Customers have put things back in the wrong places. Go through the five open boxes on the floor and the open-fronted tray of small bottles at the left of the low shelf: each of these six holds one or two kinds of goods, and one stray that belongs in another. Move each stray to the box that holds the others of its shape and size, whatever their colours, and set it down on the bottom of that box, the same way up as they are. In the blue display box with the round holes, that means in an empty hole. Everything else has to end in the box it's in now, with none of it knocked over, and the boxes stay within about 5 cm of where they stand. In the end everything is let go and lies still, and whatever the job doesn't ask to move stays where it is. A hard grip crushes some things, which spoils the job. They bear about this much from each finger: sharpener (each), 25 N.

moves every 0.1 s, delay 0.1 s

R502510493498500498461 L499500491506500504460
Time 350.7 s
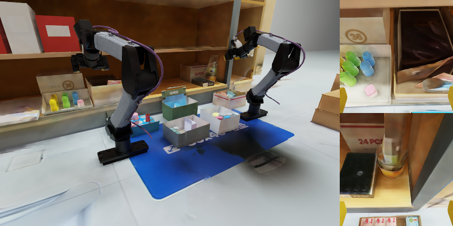C522 R605532562459553574587499549093 L410532456457553573587501550093

R503520486496501497461 L499501482511500507460
R505544478488500493479 L490515472513501508470
R506558471483499489500 L484521472513505510491
R505566470477497485500 L473539486505513505495
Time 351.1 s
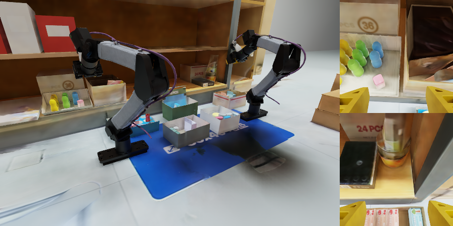C522 R606541559461560569587500549054 L406539447451549572582499557048

R505572471472495481500 L470551502498522501500
R506574475469494478500 L471547522490529497500
R507578477467493476500 L473541531485531496500
R508572479470493477500 L482520530488527501500
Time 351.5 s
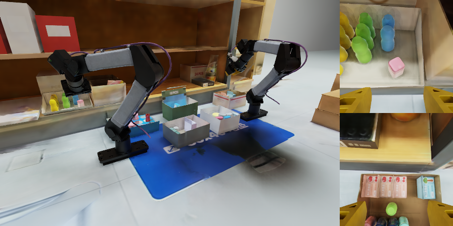C522 R605561551468582548584501554054 L395559445465558573588493548046

R508561480475494480500 L490503528492522505500
R508542484484496485500 L500494517496514506500
R508530488489497489500 L503496510498509503500
R508518491494498493500 L504497504498505501500
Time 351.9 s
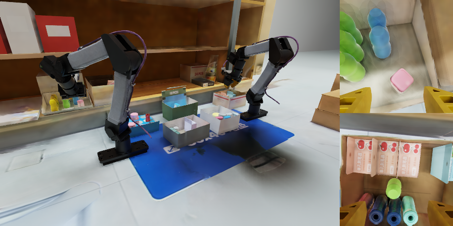C522 R606579547481596523581502558054 L390564452478564573595497531046

R506510494497498495500 L503497502499503500500
R505506496498498496500 L503497502
R504504497499499496500 L503497502
R504504497499499497500 L502497502
